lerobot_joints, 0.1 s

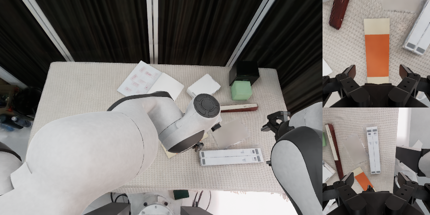R joints -3 -40 -6 -152 -3 112 38, 330 -300 315, -1 1 -100, -100 -2 1, 85. L joints -15 20 -26 -129 15 147 -38, 399 -109 83, -1 0 -100, -86 -51 1, 85. Camera 218 7 845, 37 0 -93, 5 -100 3
{"right_j1.pos": -2.5, "right_j2.pos": -39.7, "right_j3.pos": -5.6, "right_j4.pos": -152.2, "right_j5.pos": -3.2, "right_j6.pos": 112.0, "right_j7.pos": 38.2, "right_grip.pos": 100, "left_j1.pos": -15.3, "left_j2.pos": 20.2, "left_j3.pos": -25.5, "left_j4.pos": -129.5, "left_j5.pos": 15.1, "left_j6.pos": 146.7, "left_j7.pos": -37.7, "left_grip.pos": 100}

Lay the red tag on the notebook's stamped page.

{"right_j1.pos": -2.6, "right_j2.pos": -39.5, "right_j3.pos": -5.7, "right_j4.pos": -152.0, "right_j5.pos": -3.4, "right_j6.pos": 111.9, "right_j7.pos": 38.0, "right_grip.pos": 100, "left_j1.pos": -16.3, "left_j2.pos": 21.3, "left_j3.pos": -24.7, "left_j4.pos": -129.0, "left_j5.pos": 16.4, "left_j6.pos": 147.3, "left_j7.pos": -39.4, "left_grip.pos": 100}
